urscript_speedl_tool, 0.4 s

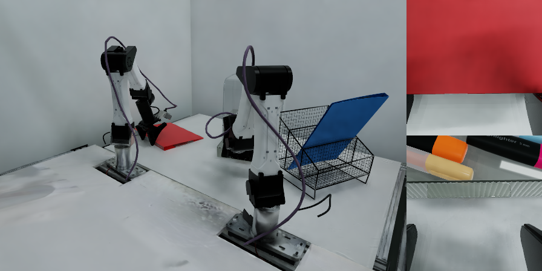R 154 462 954, 33 43 84, 93 0 -36, 83. L -265 499 1210, 23 96 16, 64 -2 -77, 90. Camera 516, 0 37 93, 100 0 0

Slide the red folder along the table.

speedl(in_tool([0.000, 0.000, 0.000, 0.00, 0.00, 0.00]), a=5) # right
rq_move(18) # right
speedl(in_tool([0.133, -0.010, 0.038, 0.06, -0.01, -0.17]), a=5) # left
rq_move(0) # left
